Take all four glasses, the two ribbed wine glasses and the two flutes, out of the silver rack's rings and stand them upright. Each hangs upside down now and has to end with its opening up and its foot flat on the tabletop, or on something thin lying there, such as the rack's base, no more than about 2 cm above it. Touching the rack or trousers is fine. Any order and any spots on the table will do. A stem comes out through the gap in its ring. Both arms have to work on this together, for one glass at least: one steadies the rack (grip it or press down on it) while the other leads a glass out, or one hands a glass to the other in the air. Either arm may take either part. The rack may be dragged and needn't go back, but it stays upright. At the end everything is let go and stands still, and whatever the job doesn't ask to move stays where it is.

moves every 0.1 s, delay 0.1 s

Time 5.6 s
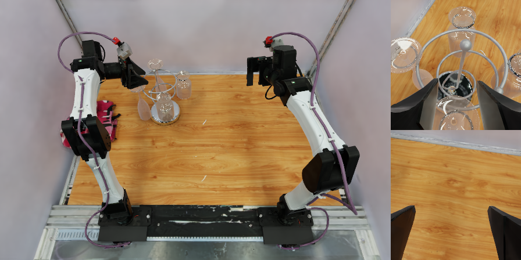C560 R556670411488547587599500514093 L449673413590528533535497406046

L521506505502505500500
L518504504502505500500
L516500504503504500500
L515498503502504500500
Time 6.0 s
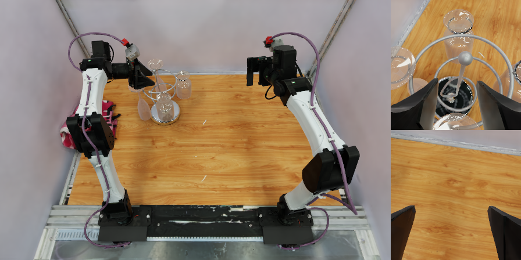C560 R556670411488547587599500514093 L453676414592528529531497405046

L515498503502504500500
L515497503502504500500
L515497501502504500500
L512496501502503500500
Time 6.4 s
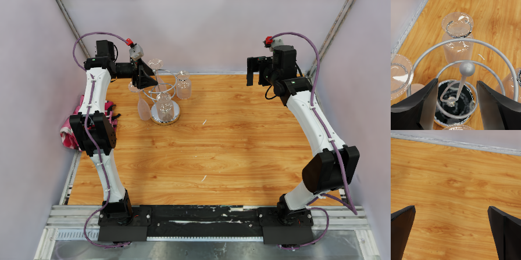C560 R556670411488547587599500514093 L456677416592528527528498404046

L509495500
L507495500
L506495500
L506495500
L506495500
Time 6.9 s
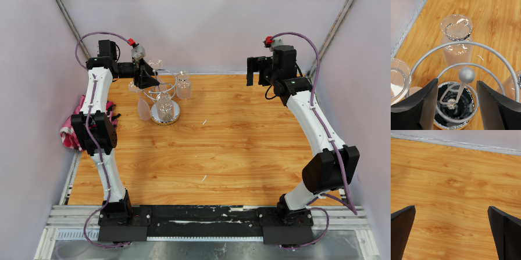C560 R556670411488547587599500514093 L457677416592528526528498404046

L505495500
L503496500
L501498500
hold
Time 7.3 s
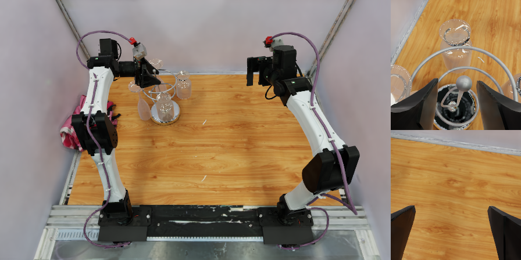C560 R556670411488547587599500514093 L459676416593527525526500404046

hold
hold
L500501497499500500460
L500500494499500500460
L500500494499500500468
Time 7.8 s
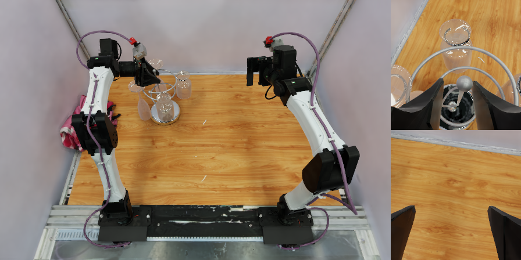C560 R556670411488547587599500514093 L459676416593527525526499403005

L499501495500500501495
L499500495499500500495
L499500495499500500495
L500500495
L500500495
L499495495
L499491495
L500486495
L500481495
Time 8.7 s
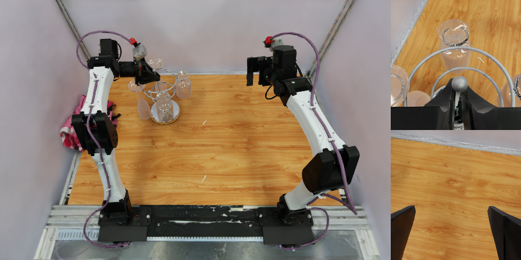C560 R556670411488547587599500514093 L459676415593528525526500403006

L500479496
L501477496
L501477495
L502478494
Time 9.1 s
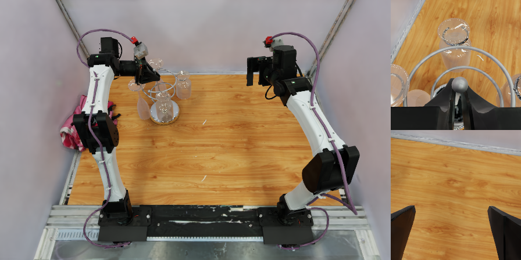C560 R556670411488547587599500514093 L459676416592530524526499403006

L502478494501500497495
L502478495501500497495
L502478495501500497495
L502478495501500497495
L502479495501500497495
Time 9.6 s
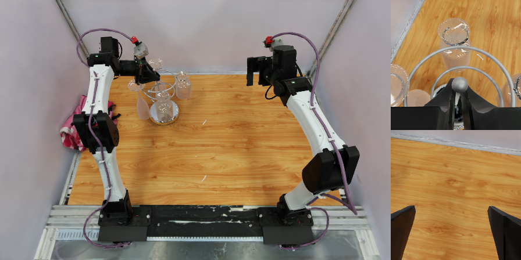C560 R556670411488547587599500514093 L459676416592531525526499404006

L502479495502501496495
L503480496503502496495
L504481496504502496495
L504482497504502496495
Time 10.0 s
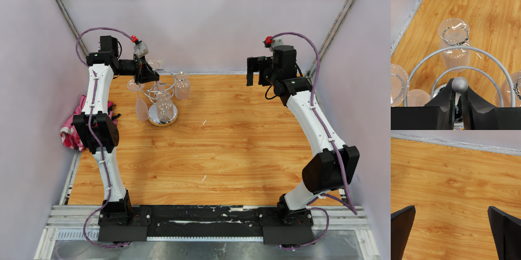C560 R556670411488547587599500514093 L458675415591533525529495404006

L504484499506503495495
L504484499507503496495
L504485499507503496495
L504485499507503496495
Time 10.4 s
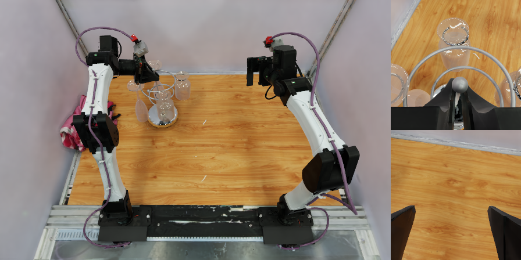C560 R556670411488547587599500514093 L458675415591533525529493405006

L504485499507503496495
L504486498507504496495
L504487497506504497495
L504488495504504497495
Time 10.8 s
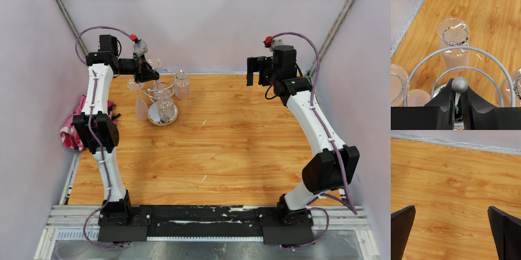C560 R556670411488547587599500514093 L458674416591532526529497404006

L503489494503503497495
L503489494502503496495
L504489494502503496495
L504489494502503496495
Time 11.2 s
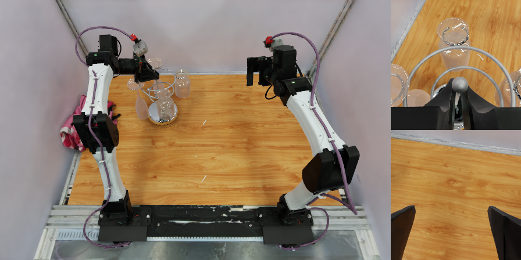C560 R556670411488547587599500514093 L458674416591532526529498404006

R495505491495495503500 L505490493502502497495
R489510482490489506500 L506490491502501497495
R484515473485484509500 L509491487503499497495
R482515468484481510500 L511493486503496497495
R481512466484479510500 L514494485504493498495
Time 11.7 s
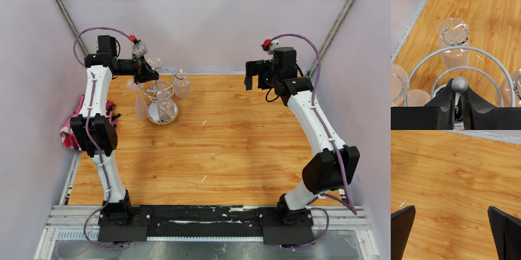C560 R553675406476556579597508524093 L459672412591531528530500405006

R478509465485477510500 L516494488504491499495
R477507465487475509500 L518494492506489500495
R477506465489473509500 L516496497507487501496
R477508465491472510500 L512498502508484502495
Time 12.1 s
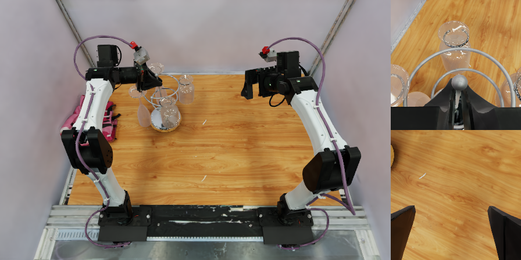C560 R548680396457564564589521540093 L465668400591527532533499406006

R477510465492471511500 L509499507508482502496
R477512465492472512500 L508498510509480502495
R477517463492472514500 L507497512510479502495
R477520462491473516500 L507496512510478502495
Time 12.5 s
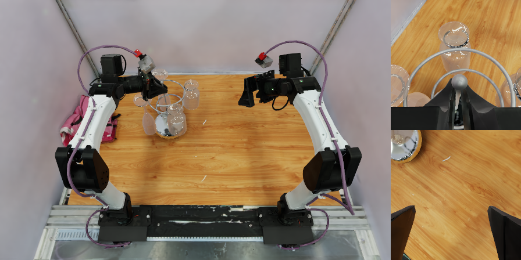C560 R543682388437562547575532558093 L470668391589526538539499408006

R478520461491474518500 L507494513510477501495
R477516462491475520500 L507494513509477500495
R477514461491477523500 L506493514509476500495
R477512462490479525500 L505492516509475499495
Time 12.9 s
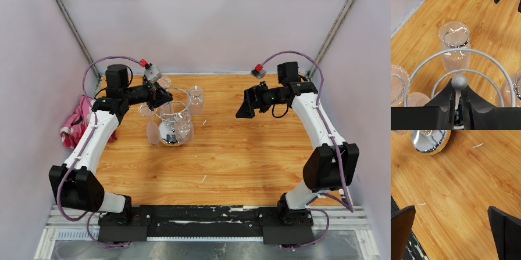C560 R538688378421555527556547568093 L475668382586527543545499411006

R478511462489481526500 L505490517510474499495
R479508464489484527500 L505488518511473498495
R480506465488485528500 L504486520511473498496
R480504466487487529500 L504484521512472497495
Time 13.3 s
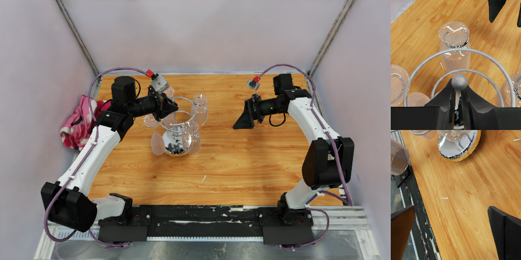C560 R532694368409540509535565567093 L480669372583529548551498414006

R481501469488488529500 L504482523512471496495
R486497477469497523500 L503482525512470495496
R491492486450504517500 L502480528512470495495
R494489493432510511500 L499479534512471494495
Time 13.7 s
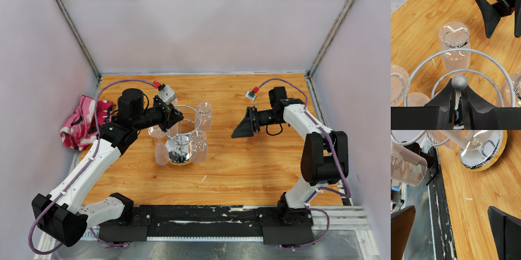C560 R529698362403523498519584551093 L485670363579531553556498417006

R496489495421512507500 L497477538513472494495
R497488495416513505500 L493479542513473494495
R498488496413514504500 L492480544514475494495
R499489496411514503500 L493483545514476494495
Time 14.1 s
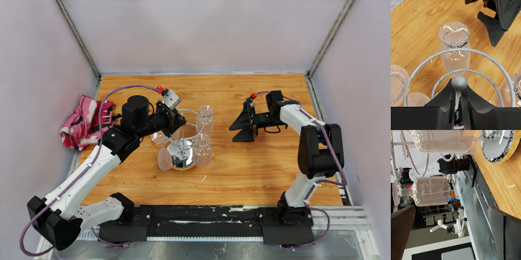C560 R528698360402521496521596482093 L486671361576532557561498420006

R500489499410515503500 L494484545514478494495
R500489501410515503500 L496487544514480494495
R501490501409515503500 L497488543514481494495
R495491501429510504500 L497493540512482495495
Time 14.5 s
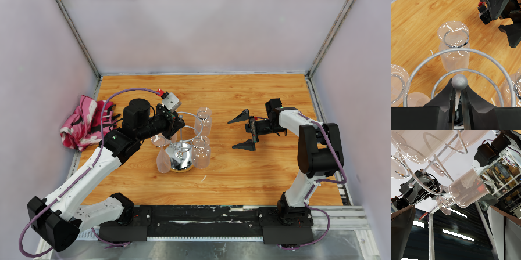C560 R527699359402521495515550415093 L485674361574533558562498422006

R491490501449505505500 L497499538509483497495
R488489500468501507500 L497503537507484498495
R487488498478498507500 L496507536505484499495
R488489496483497507500 L496510535504485500495
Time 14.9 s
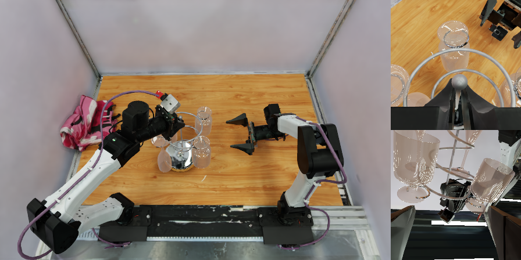C560 R525700360402519493510513401093 L485674360575532558562499422006

R490490496486497507500 L496512533503485501495
R492492496487497507500 L497515532501486502495
R492494495488497506500 L497517531500486502495
R492495494487497506500 L496520531499486503495
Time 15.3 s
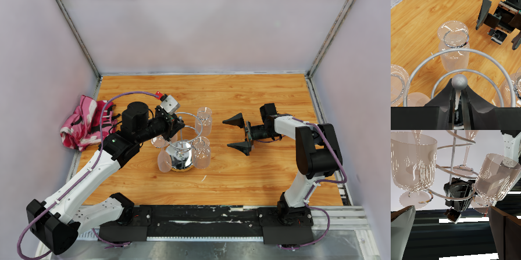C560 R522699361402516490511507401093 L485674360575531558561499421006

R493496494488497506500 L496521530499486503495
R495496494489497505500 L496521530499486503495
R498494495492498505500 L496521531499485503495
R499495496493498505500 L496521531499485503495
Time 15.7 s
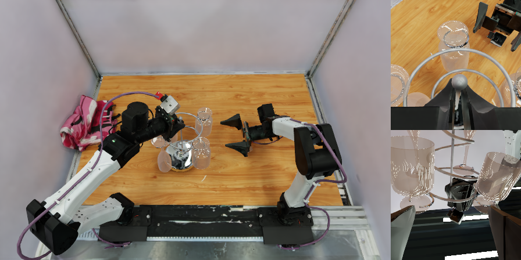C560 R521699360402515489512502401093 L485674360576531558561499421006

R499494496493498505500 L496520532499485503495
R499494495493498505500 L495521532499485503495
R499495496494498504500 L495520531499485503495
R499497496495499503500 L495520530498485503495
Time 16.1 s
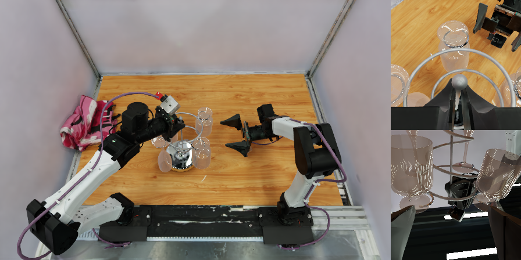C560 R520698360402512487513500401093 L485675360576530558561499421006

R500499498496499501500 L493519528498486504495
L491519526498486505495
L490519523498486506495
R500498501 L488519518498487506495
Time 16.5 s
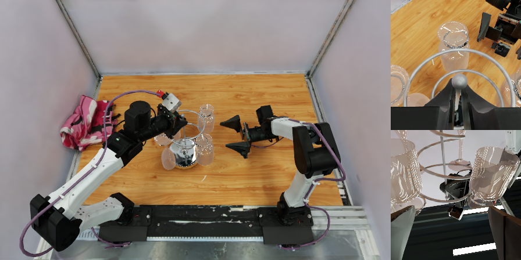C560 R520699358402510486514492401093 L487675364575527560563498422006

R500496502504500500500 L486519515497488507495
R500497502504500500500 L486518513497489507495
R500498502504500500500 L487518511497490507495
L487517509497491507495
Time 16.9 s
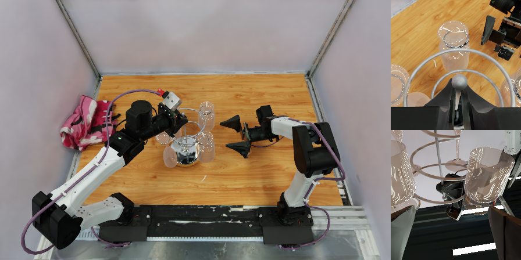C560 R520698359402510486514496401093 L487675365574527562565498424006

L488517507497492507495
L488516506497493506495
L489515504496494506495
L491514502496496505495
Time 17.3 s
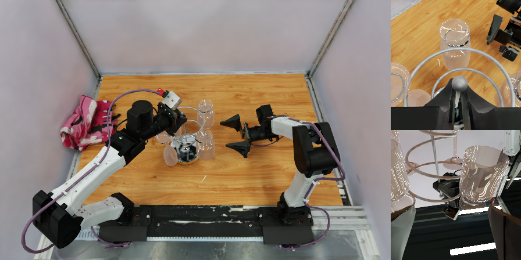C560 R520698359402510486514497401093 L486676367571528565568499427005

L493513501496497504496
L494513500496498504495
L494513500496498504496
R490502489499496500500 L496509499498498503496
R480504477498491499500 L498505498499499501496
R472506467497487499500 L500502498500500500495
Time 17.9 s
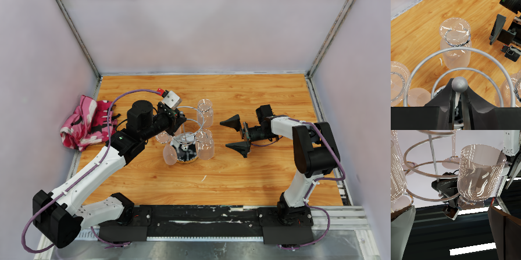C560 R518698357402510483517498401093 L485676367570528566569500427005

R479506472496490499500 L501502498
R480507478495491499500 L502502497
R481507483494492498500 L502502497
R479506485495492498500 L502502497
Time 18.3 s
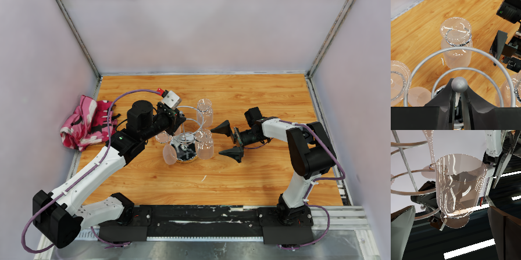C560 R511698350405510472528496404093 L485676368569528567569500428005

R480507486494492498500 L502502497
R484507492495494498500 L502502497
R487506496495495498500 L502501497
R488504497497496498500 L502502497
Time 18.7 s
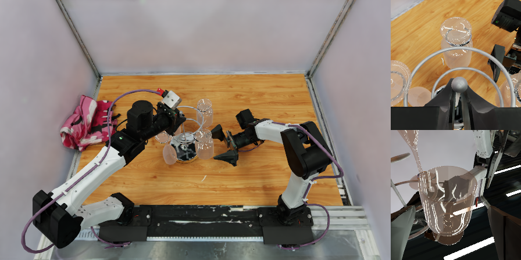C560 R506699346407510463536492407093 L485676368569528567569500428005

R489503496497496498500 L502502497
R490503495497496498500 L502501497
R490504496497497498500 L502501497
R490504496497497498500 L502501497
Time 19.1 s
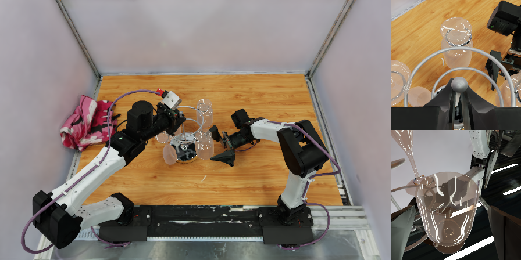C560 R502699345409510460540492409093 L485676368569528567569500428005

R493505496497497498500 L502501497
R495505497497498498500 L502502498
R497505499497499498500 L501501498
R499504498 L501501498
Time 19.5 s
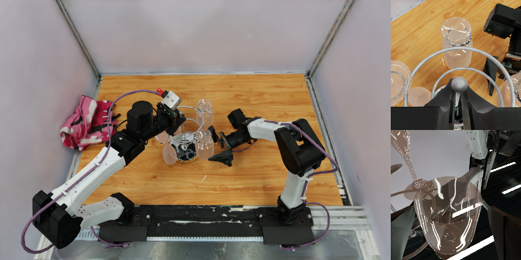C560 R501699344410510458542490410093 L485676368569527567569500428005

R499504498 L501501498
R499504498 L501501498
R499504498 L501501498
R499504499 L501501498
R500503500 L502501498
R500502500 L501501498
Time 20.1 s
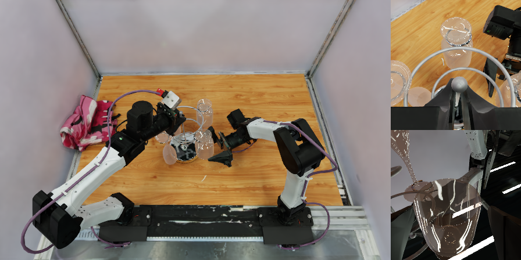C560 R501699344410510457542489410093 L485676368569527567569500428005

L501501498
hold
hold
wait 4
R500501500501500500460
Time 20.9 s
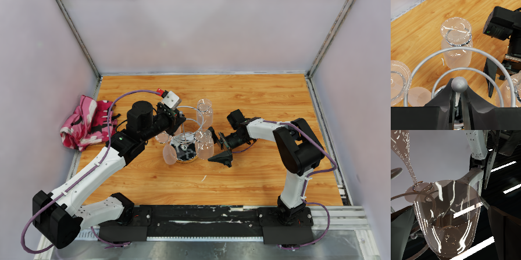C560 R501700344410510457542488410093 L485676368569527567569500428005

R500501501501501500460
R500501501501501500460
R500500501500500500460
R501500499499500500460
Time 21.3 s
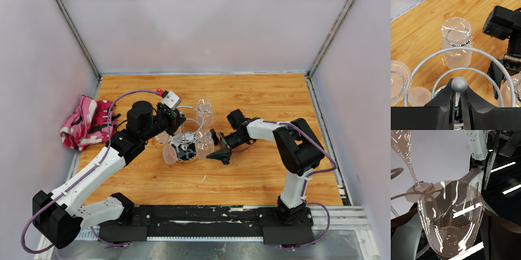C560 R500700344410510457542490410066 L485676368569527567569500428005

R501500499499500499460
R499496497500499500490
R496492494500498500490
R499491490
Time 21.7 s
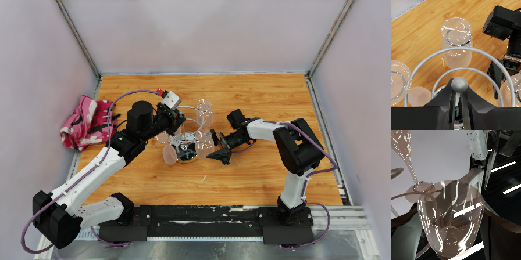C560 R500700344410510457542489410066 L485676368569527567569500428005

R501491486
R506491485
R510492485501500501490
R511493485502501502490
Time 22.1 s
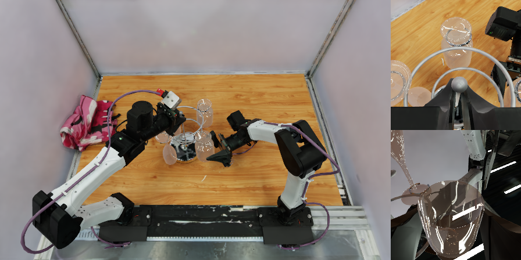C560 R501699341411511456542484411067 L485676367569528566569500428005

R513493483503501503490
R511494486505501504490 L499501502
R509494491505501504490 L497501503
R507495494505501503490 L497501503
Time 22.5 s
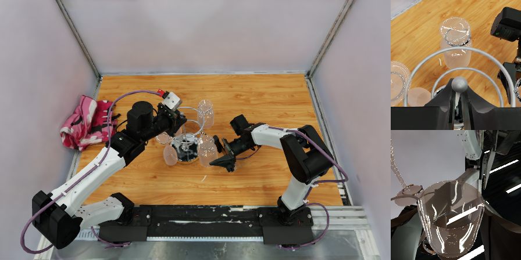C560 R503699336411511456542484411066 L486676366571528565568500426005

R508495494504502503490 L498501503
R509495494504502503490 L498501503
R509495494504502503490 L498501502
R508495496503502502490 L498501502
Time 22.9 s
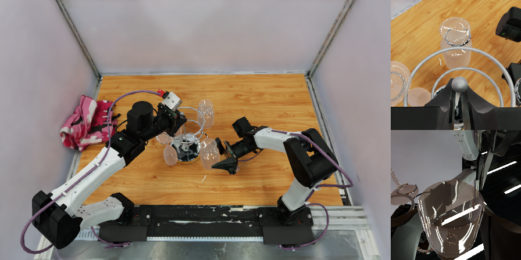C560 R505699333410511457541485410066 L486676366571528565568500426005

R506495498503501503490 L498501502
R505495499503501503490 L499501502
R504494501502501503490 L498501502
R503493502502501504490 L498501502
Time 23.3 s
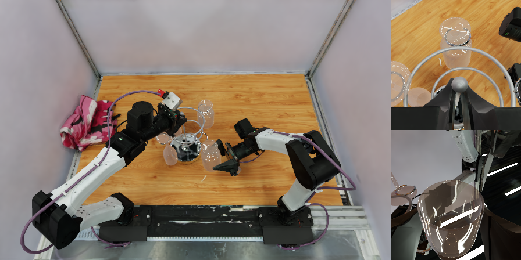C560 R506699332410512457541485410066 L486676366571528565568500426005

R503492502502501504490 L499501502
R503492502502501504490 L498501502
R503491502502501504490 L498501502
R502492501502500504490 L498501502
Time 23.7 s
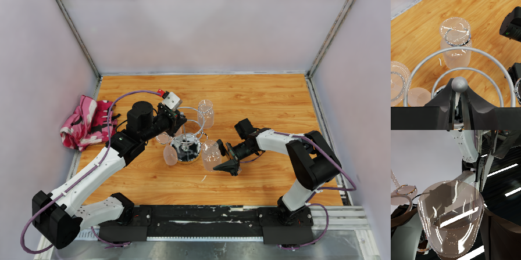C560 R507699333410512459540487409066 L486676366571528565568500426005

R501494500500500503490 L499501502
R500496500 L498501502
R500496499 L498501502
R500496499 L499501502
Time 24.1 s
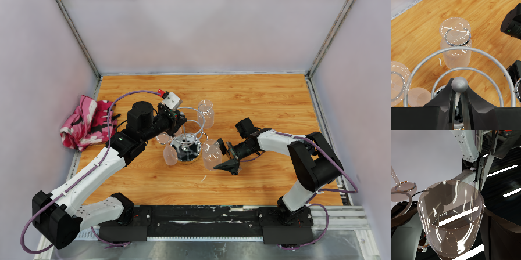C560 R507699333409512459540488409066 L486676366571528565568500426005

R500496499 L498501502
R500497499 L498501502
L498501502
L499501502
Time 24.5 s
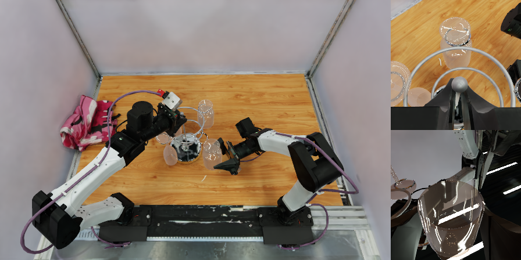C560 R507697333409510459540488409066 L486676366571528565568500426005

L499501502
L498501502
L498501502
R509499512505505501490 L498501502500499500540
R518498525510510501490 L498501502500499500540
R517497524510510501490 L499497503501499499540
